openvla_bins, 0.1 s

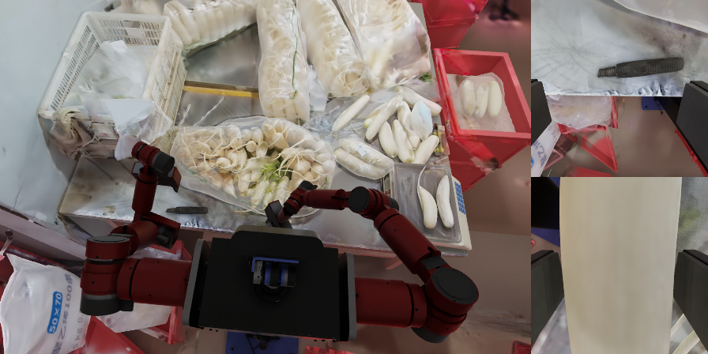R 32 220 1336, -21 43 88, -41 -85 31, 65. L -387 38 1225, -1 43 90, 99 11 -4, 78. Camera 1317, 1 -46 -89

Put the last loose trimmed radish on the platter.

128 128 128 128 128 128 188 128 128 128 128 128 128 254
